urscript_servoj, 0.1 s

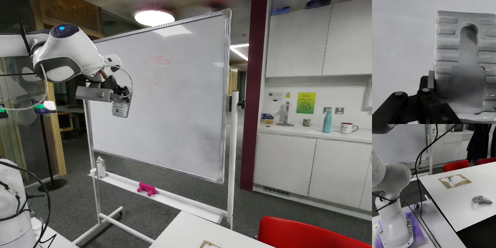R joints -15 -50 -18 -135 29 120 -52, 383 -159 616, 75 26 -60, -26 96 9, 55. Camera -167 -781 668, 86 47 -20, 47 -88 -1
servoj([-0.2659, -0.8728, -0.3190, -2.3628, 0.4999, 2.0957, -0.9029])
rq_move(96)

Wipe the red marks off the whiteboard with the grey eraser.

servoj([-0.1581, -0.9247, -0.3103, -2.3058, 0.6268, 2.1821, -0.9424])
rq_move(213)
